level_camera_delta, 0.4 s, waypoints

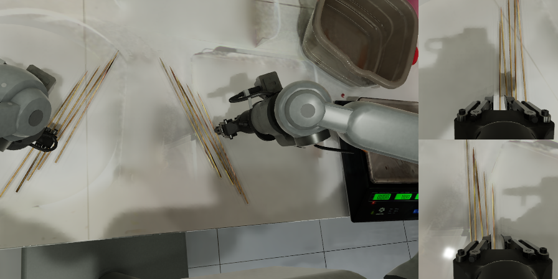R 348 814 279, -9 98 16, 90 1 44, 20. L -42 811 220, 8 98 17, 91 -1 -42, 21. Camera 841, 35 89 28, 93 -37 0

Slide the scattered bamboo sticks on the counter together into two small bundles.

R501519502500499499499 L499522502499501500499
